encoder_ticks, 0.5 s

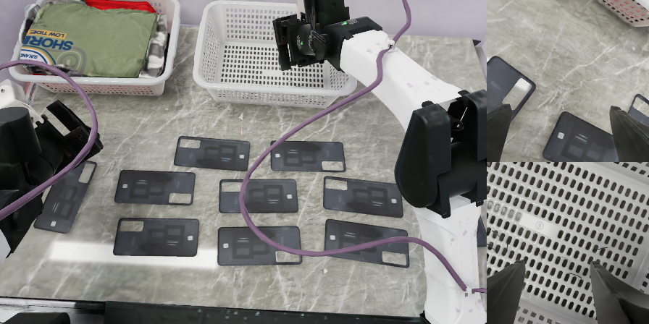R joints 19 137 120 -26 0 0, 585 -100 99, 70 25 -67, 33 -94 -1, 58. L joints 0 63 36 -6 -10 -29, 330 319 140, 82 18 -54, 40 -86 33, 85. Camera 9 12 702, 46 0 -89, 1 -100 0
2269,3609,3413,1754,2050,2047,58,2048,2767,2455,1983,1934,1715,85

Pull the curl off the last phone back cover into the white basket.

2269,3609,3413,1755,2050,2047,58,2045,2770,2470,1990,1933,1720,86
